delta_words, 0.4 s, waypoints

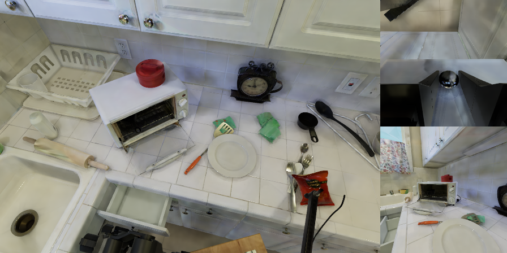R -253 956 132, 9 91 41, -97 -1 23, 27. Camera 820, -1 82 58, 100 1 0

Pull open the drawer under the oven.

R left 18 near 70 tipaway 0 close 27
